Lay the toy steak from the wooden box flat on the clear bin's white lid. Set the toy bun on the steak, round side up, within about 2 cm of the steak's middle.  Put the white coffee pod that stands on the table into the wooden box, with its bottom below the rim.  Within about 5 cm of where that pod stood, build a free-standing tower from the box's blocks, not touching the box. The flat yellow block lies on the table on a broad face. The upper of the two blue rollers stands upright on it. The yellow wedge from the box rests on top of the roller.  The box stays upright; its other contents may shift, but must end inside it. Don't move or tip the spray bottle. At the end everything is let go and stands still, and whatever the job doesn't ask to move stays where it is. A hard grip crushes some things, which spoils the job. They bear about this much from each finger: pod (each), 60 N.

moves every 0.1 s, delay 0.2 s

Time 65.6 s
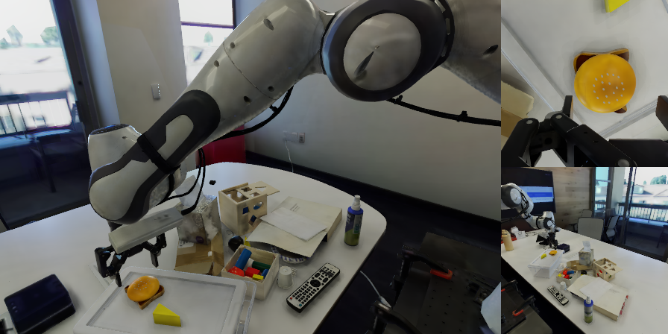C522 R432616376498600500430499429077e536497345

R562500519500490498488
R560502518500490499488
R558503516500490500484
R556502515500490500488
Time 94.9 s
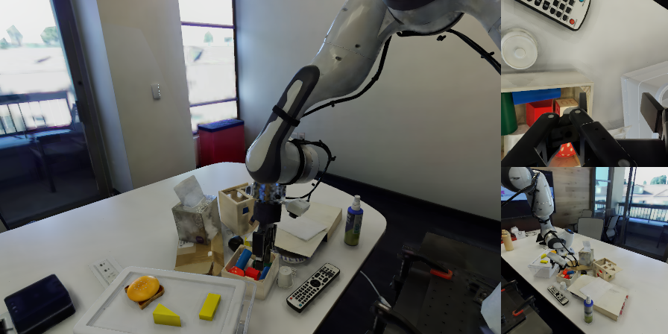C522 R504630396490594466466465413056e572476383

R522506520516502496500
R518503518514502497500
R516502517513502497500
R515502517512501497500
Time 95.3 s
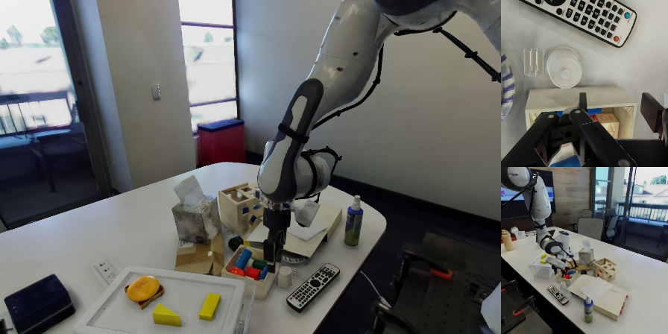C522 R512637402495598481463481409056e567476379

R513501515511501498500
R510501513509501498500
R509501512508501499500
R508501512508501499500
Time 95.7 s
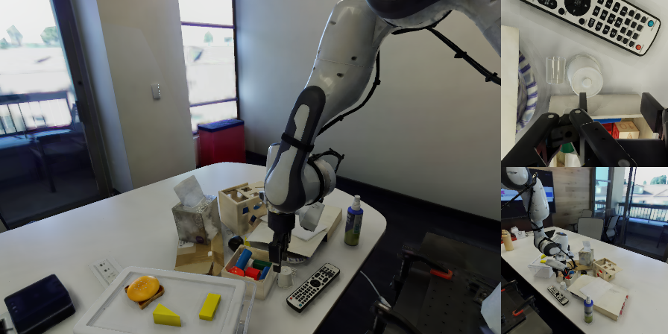C522 R516639406499599490461490408056e564477376

R506501510507501500500
R505501509507501500500
R504500508506500500500
R503500508506500500500
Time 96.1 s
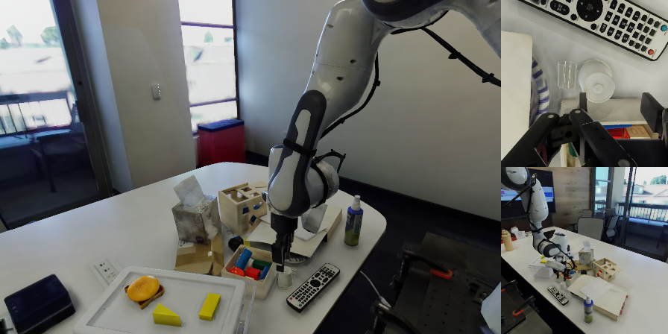C522 R519640407500600494461494408056e562477375

R502499507505500500500
R502499507505500500500
R502498507505501500500
R501498507504501500500
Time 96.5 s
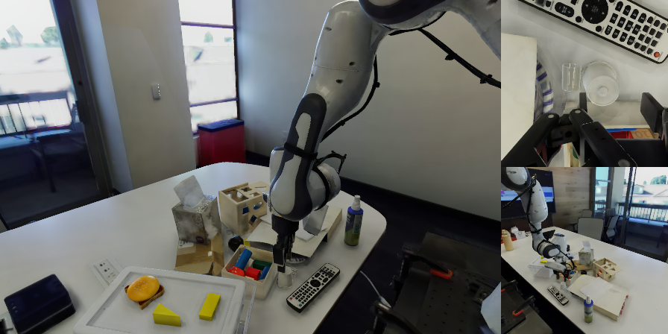C522 R520641408501600496460497408056e561477374

R500497506504500501500
R500497505504500501500
R500497506504500501500
R500497505504500501500
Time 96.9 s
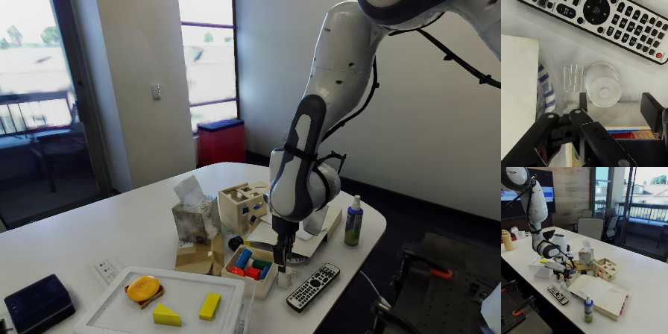C522 R520641408501600497460497408056e560478374

R500497504
R500498502
R500498501
R501498500
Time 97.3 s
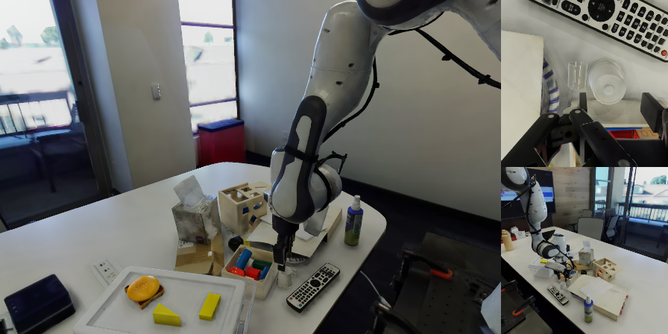C522 R520641410500600500460500408056e560478373

R501498500
hold
hold
hold
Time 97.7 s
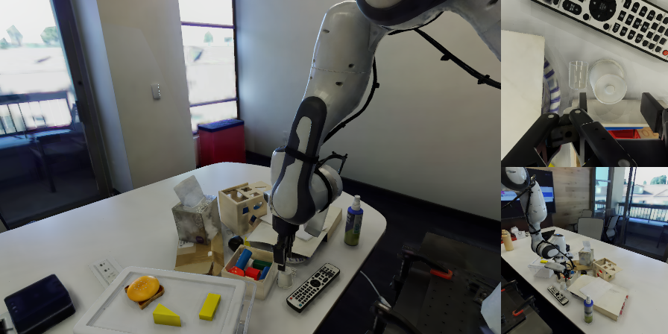C522 R520640410500600500460501408056e560478372

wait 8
R500504500
R500508500
R500512500
R500516500
R499519500
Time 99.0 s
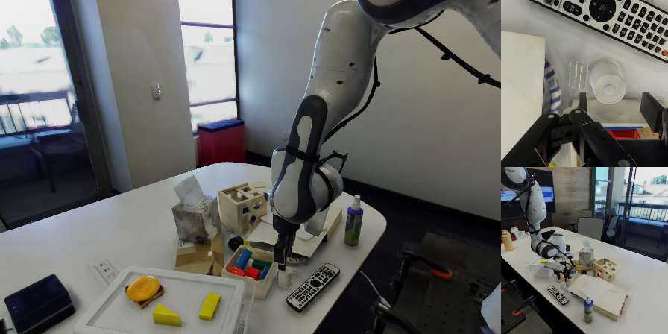C522 R520640410500600500460501408056e560477372

R498522501
R496522502
R495522503
R493520504
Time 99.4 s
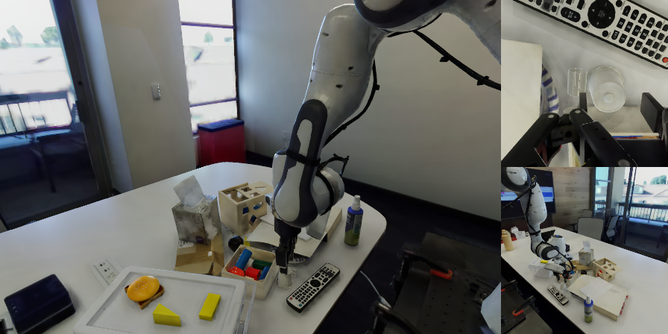C522 R522642409501600500460500408056e559479373

R493517505
R492515505
R493514504
R493515504
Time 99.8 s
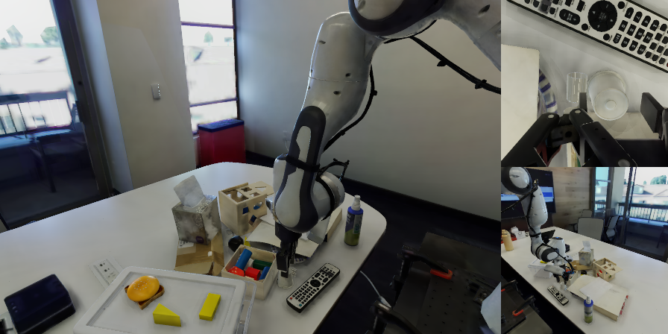C522 R522645409501600500460501408056e558481374

R493515504
R493515504
R493514504
R493513504
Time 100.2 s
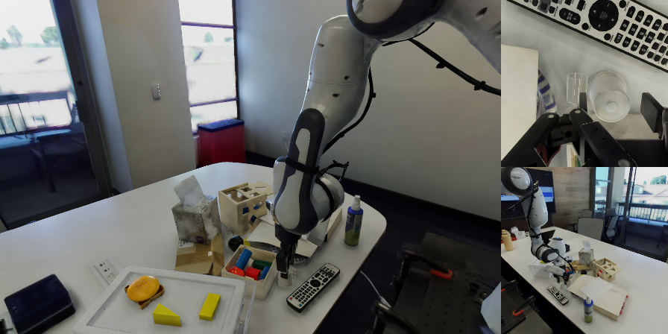C522 R522646409502600500460501408056e557482374

R493512503
R493511503
R493510503
R493510503
